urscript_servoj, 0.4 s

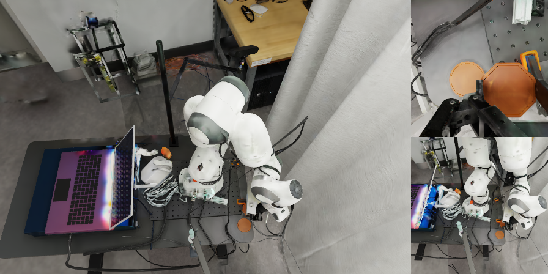R joints -27 -9 -10 -169 -18 140 -10, 176 -162 104, -35 6 -93, 21 98 -2, 63. Camera -46 -470 1351, 3 49 -87, 100 -6 0
servoj([-0.4786, -0.1636, -0.1789, -2.9436, -0.3149, 2.4397, -0.1684])
rq_move(73)

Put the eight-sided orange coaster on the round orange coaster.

servoj([-0.5745, 0.1190, -0.2693, -2.8455, -0.3411, 2.6648, -0.2907])
rq_move(191)
